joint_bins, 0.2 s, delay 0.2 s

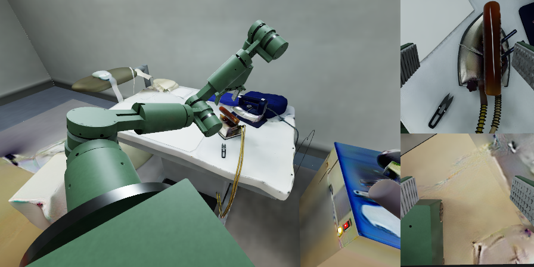R joints 122 -85 73 134 16 -145 -152, 368 -435 3, 30 1 -95, 1 -100 -1, 85. L joints -159 -82 110 -66 3 130 -80, 603 596 190, 6 40 -91, 99 -15 0, 85. Torso joints 0. Base. Head 55 39. Camera 87 49 591, 44 64 -62, 82 -57 -1

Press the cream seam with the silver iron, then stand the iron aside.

128 128 128 128 128 128 128 255 127 128 132 152 123 105 123 255 128 128 128 128 128 128
